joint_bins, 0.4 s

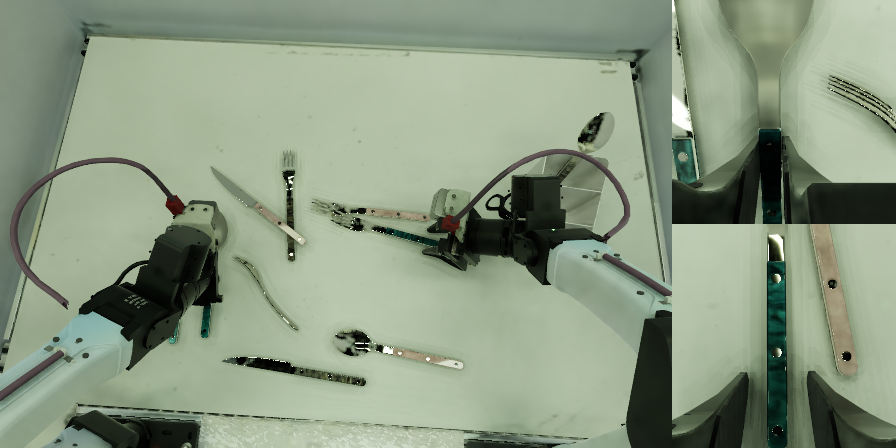R joints 6 109 53 -10 -52 -60, 349 -153 21, 17 81 -56, 98 -20 0, 37. L joints -22 81 32 -13 -12 -20, 264 221 17, 50 0 -86, 1 -100 1, 12. Camera 157 -4 749, 28 2 -96, 6 -100 -1

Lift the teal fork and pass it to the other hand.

127 128 128 127 128 129 0 127 128 128 128 128 127 0
